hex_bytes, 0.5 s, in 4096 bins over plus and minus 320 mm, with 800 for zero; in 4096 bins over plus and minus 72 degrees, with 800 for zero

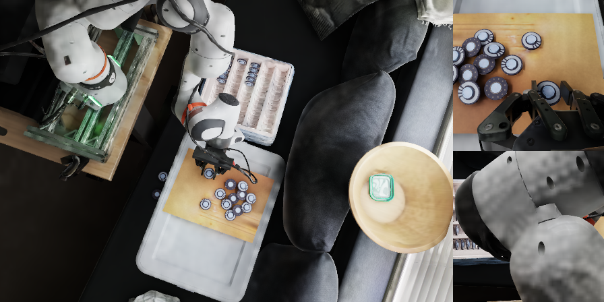R -65 1343 210, -22 81 -54, -94 -3 33, 41. Camera 1200, 0 98 22, 100 0 0

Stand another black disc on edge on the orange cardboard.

7D78788058025AC7F1FC8
